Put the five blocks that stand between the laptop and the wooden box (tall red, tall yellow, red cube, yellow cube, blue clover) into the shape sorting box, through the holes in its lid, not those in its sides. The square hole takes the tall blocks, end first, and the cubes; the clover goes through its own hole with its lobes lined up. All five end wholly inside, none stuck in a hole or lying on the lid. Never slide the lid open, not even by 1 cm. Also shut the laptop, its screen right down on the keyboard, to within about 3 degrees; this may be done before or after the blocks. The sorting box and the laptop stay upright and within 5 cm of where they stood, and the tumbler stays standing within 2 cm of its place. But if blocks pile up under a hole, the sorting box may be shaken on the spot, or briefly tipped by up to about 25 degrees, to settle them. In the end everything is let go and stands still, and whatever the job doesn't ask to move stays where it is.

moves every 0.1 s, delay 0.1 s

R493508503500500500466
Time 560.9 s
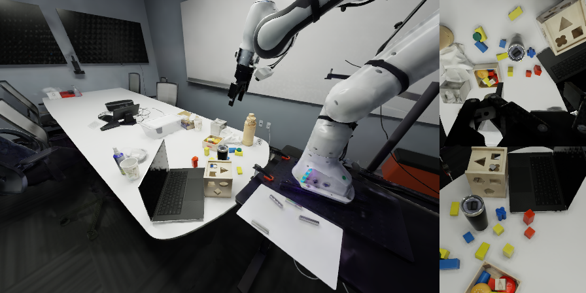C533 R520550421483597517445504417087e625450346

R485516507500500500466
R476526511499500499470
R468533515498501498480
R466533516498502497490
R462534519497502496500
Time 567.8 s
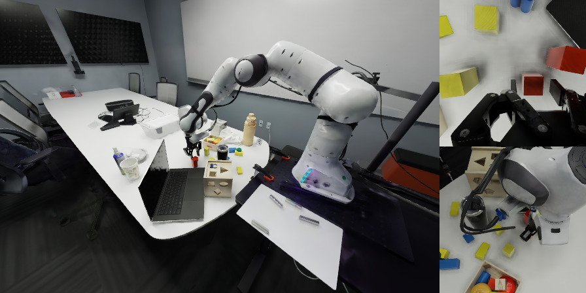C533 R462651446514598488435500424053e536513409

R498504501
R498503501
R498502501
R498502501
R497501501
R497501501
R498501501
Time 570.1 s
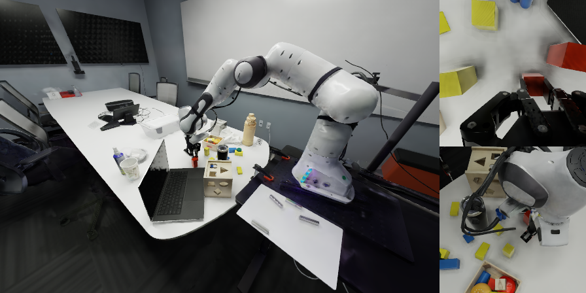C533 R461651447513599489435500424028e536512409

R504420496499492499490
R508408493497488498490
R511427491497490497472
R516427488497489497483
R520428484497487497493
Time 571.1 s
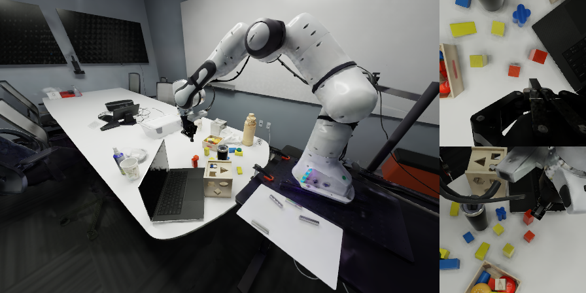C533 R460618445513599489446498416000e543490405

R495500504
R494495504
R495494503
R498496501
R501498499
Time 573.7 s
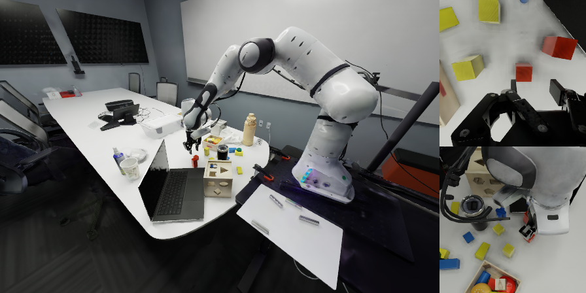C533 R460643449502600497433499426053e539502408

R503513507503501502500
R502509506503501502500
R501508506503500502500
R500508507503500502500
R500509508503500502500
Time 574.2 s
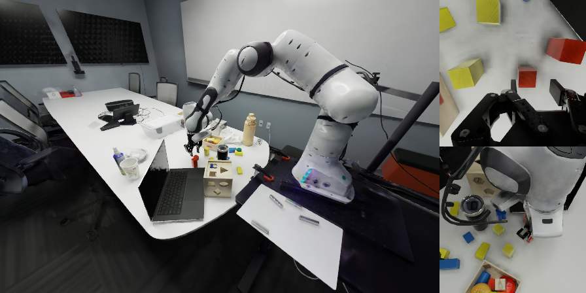C533 R461646449502600498432500426053e538504408

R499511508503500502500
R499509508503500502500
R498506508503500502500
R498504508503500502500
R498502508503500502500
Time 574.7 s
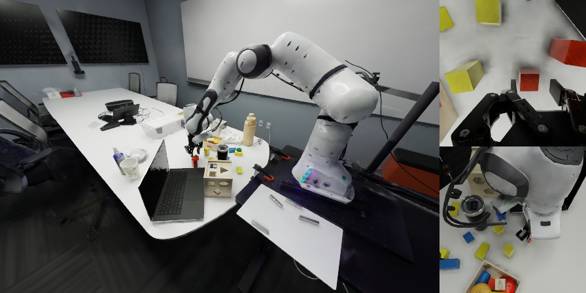C533 R461649449502600498432500426053e538506408

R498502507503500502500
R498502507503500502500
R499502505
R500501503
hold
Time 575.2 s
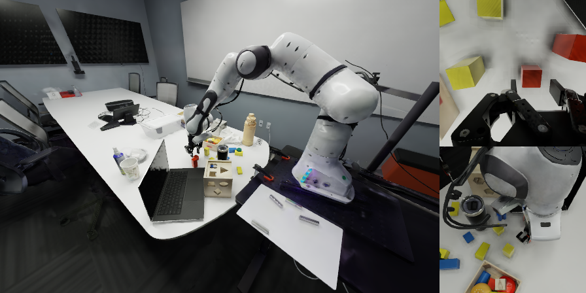C533 R461649451500600500433500426053e537506408

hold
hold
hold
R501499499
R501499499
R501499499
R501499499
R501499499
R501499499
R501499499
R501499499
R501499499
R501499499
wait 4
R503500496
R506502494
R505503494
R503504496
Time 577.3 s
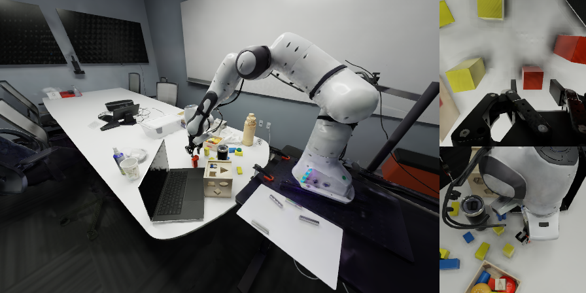C533 R462650450500600501432501426053e537506408

R501504498
R500505499
R499505499
R499506500
R498506500
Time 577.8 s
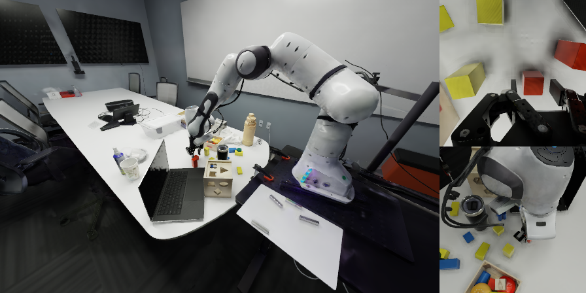C533 R463651449500600500432500426053e537506408

R498507500
R497507501
R497507501
R497506501
R497506501
R497506501500500501460
R497506501500500501460
R497505501500500500460
R497503502500500500460
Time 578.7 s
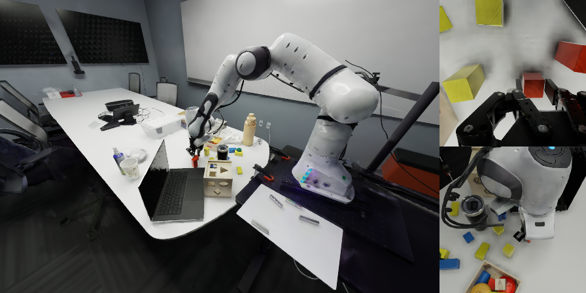C533 R463653449500600500432500426030e537507408

R496501502500500500470
R497501502500500500471
R498501501500500500471
R499501500500500500471
hold
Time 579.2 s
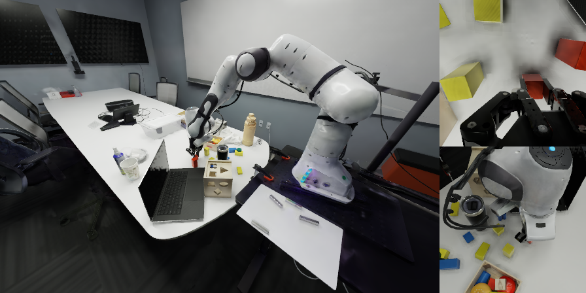C533 R462653450499600501432500426028e537507408

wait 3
R501489499
R501478499
R502458499500499499490
R503438499499497499490
R506419497499493498490
R511407494498488498490
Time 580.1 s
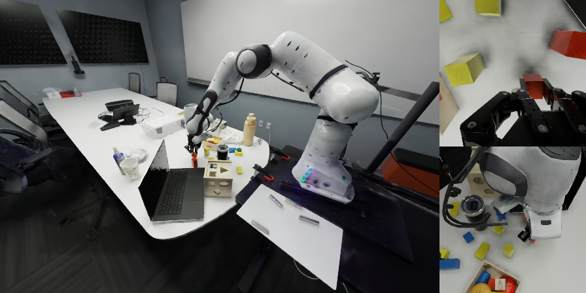C533 R459646451498600502433500426028e538503407

R514427491497489498490
R520427485497488498490
R524428481497486498490
R533429467497484498490
R531444470497487498490
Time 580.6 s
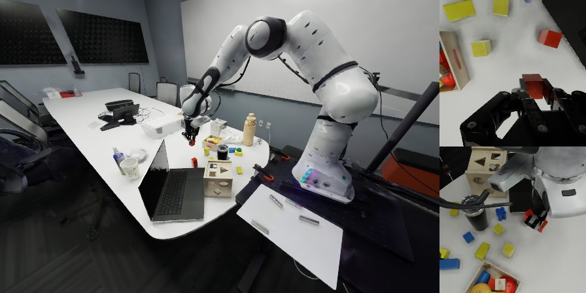C533 R458618449499600501443500418028e545485403

R538446460497486498490
R542460456498487498490
R545469452498487498490
R547476450498487498490
R540481461499489499490
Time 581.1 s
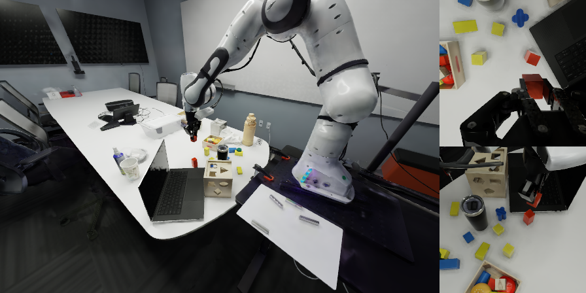C533 R465607437501600498453499412028e552473398

R538484462500489500490
R537487462500489501490
R538489458501488501490
R534489465501489501490
R534489464501489501490
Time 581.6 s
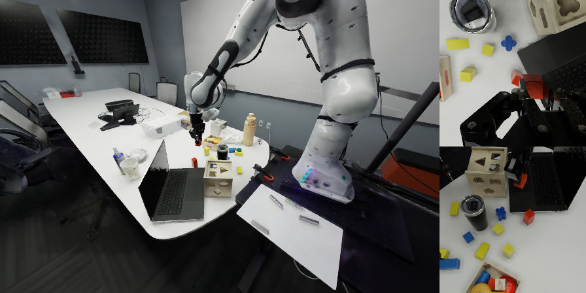C533 R474606423503600496461497408028e558465393

R535489463501489501490
R537489459501488501490
R533489465502489501490
R533489464502489501490
R534489463502488501490
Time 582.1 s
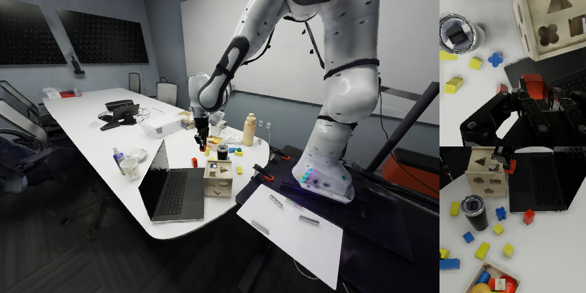C533 R483605408504600495471496404028e562460388

R537490460501487501490
R533490467502489502490
R534491467502489502490
R534493465501489502490
R537494461501488501490
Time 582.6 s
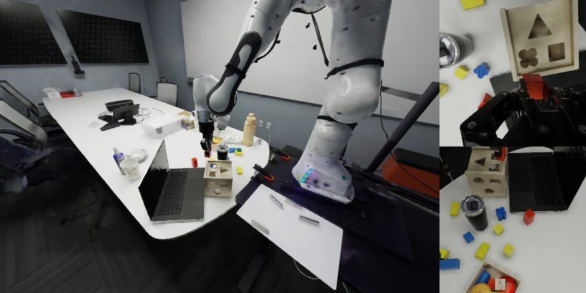C533 R490605396504600495480496402028e566456383

R532494468501490501490
R531497469501490501490
R529500472501490502490
R528503473501490502490
R524501481501492502490
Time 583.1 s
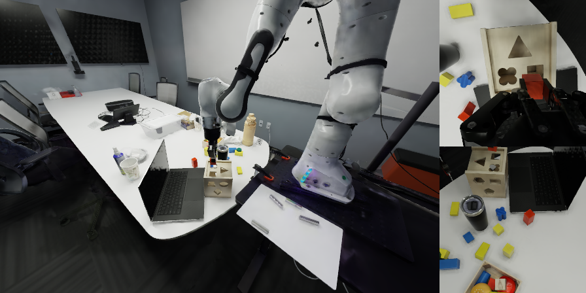C533 R498608383505600495490495401028e569454379

R520504487502493501490
R517505492502493501490
R515507494502493502490
R510508497502495502490
R506508499502496502490
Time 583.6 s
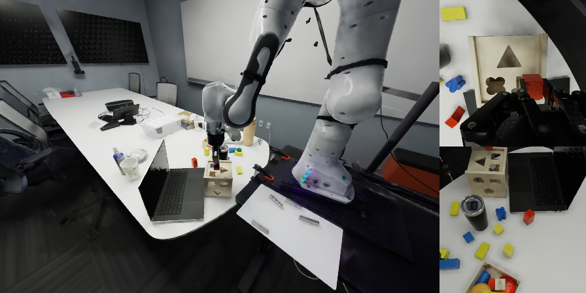C533 R501610379506600495494495400028e568454378

R502508501502497502490
R501507501503497502490
R499507501503498502490
R497506500502498502490
R497505500502498502490
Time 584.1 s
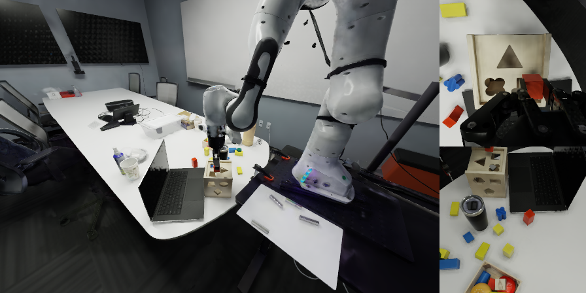C533 R500613379504600496496496400028e566455378

R498503501
hold
hold
R502500500
R502500500
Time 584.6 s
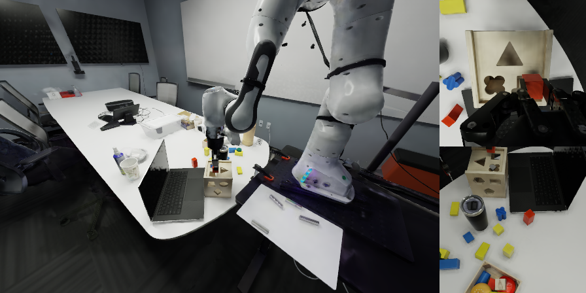C533 R499613379504600497497497400028e565456379

R503500500
R504500500
R504500499
R504500499
R503499500
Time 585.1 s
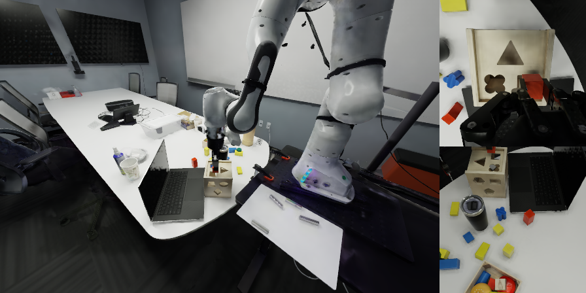C533 R499614379503600498498498400028e565456379

R502498500
R501498501
R501498501
R500498501
R500498501
R500498501
R500498501
R501498501
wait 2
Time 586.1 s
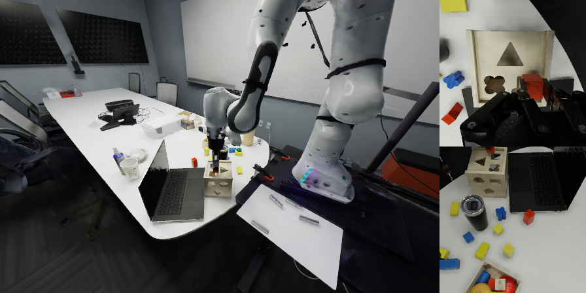C533 R500614379503600498498498400028e565456379

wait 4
R497503500
R495507500
R493509500
R491512499501500501490
R489514498
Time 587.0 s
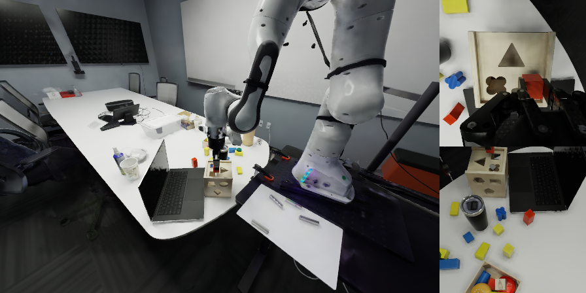C533 R500614380502600499498499400028e565456379

R488516497
R488516497
R487516498
R487515498500500501490
R487514498
